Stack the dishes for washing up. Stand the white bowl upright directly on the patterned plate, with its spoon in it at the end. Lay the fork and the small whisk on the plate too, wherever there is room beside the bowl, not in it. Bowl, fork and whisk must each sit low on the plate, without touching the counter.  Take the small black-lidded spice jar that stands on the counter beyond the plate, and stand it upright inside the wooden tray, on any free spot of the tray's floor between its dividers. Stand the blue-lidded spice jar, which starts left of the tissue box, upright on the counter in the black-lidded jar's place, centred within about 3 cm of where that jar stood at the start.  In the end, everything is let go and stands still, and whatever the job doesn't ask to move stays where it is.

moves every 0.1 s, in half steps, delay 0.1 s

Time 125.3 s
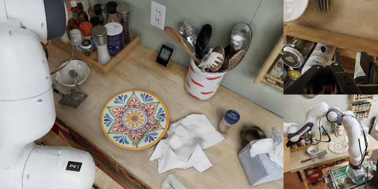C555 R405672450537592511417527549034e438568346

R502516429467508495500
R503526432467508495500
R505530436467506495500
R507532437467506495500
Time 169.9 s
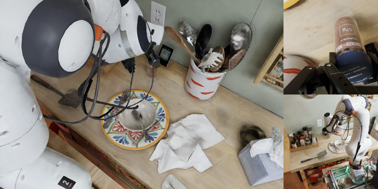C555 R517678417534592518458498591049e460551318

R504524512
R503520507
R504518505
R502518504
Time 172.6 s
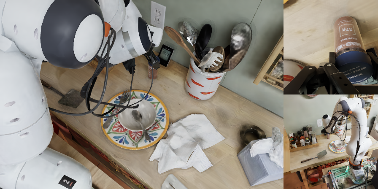C555 R517684420535592516458500591049e462555325

R499504497500500500527
R499504497500500500527
R498500499500500500520
R498490503503500499512
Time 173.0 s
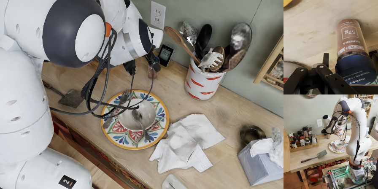C555 R517686419535592515458501591069e462555325

R498486506
R499486504
R499486502
R498488499
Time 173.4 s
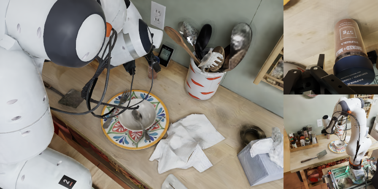C555 R517686420535592516458500591076e462555326

R499492497
R499494494
R499498494
R497502493
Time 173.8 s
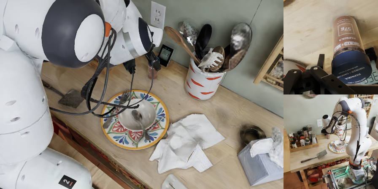C555 R517684421536592517458499591076e462555325

R483480486497500501512
R467456478497500501512
R446424468497500501510
R430400460
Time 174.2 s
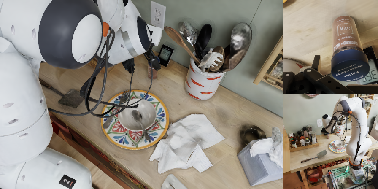C555 R515680420536592517457500590088e460553321

R425396457
R427402455
R448436462
R467468470497498505500
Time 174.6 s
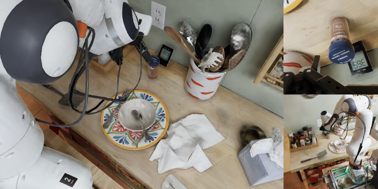C555 R507667417538591518459499591088e455548311

R483492479494498505500
R490506486494496505500
R493508493494496505500
R493506496494496505500
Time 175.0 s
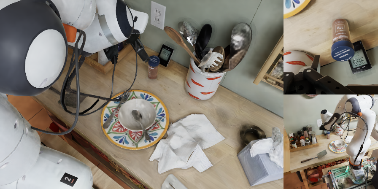C555 R505664414537591518459499591088e453546306

R495504497495496504500
hold
hold
hold
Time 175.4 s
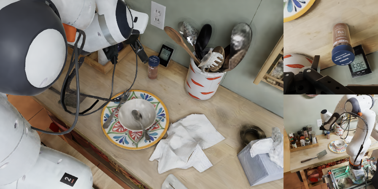C555 R504665414535592516458500591088e453546306

R504498501
R506498502
R503498502
R502498504
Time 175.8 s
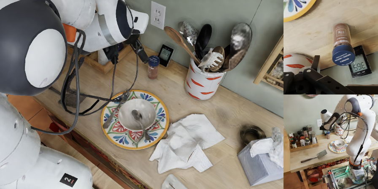C555 R504665413535592516457500591088e453546306

R501498503
hold
hold
hold
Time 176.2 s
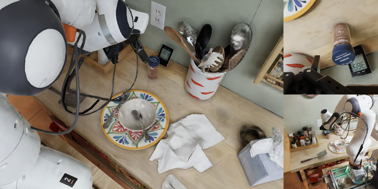C555 R504664414535592516457500590088e453546306

hold
hold
hold
hold
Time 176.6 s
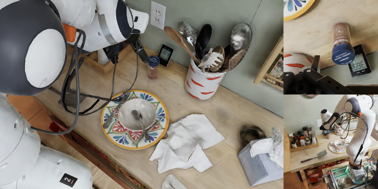C555 R504664414535592516457500590088e453546306

hold
hold
hold
hold
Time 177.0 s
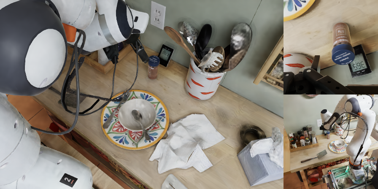C555 R504664414535592516457500590088e453546306

done
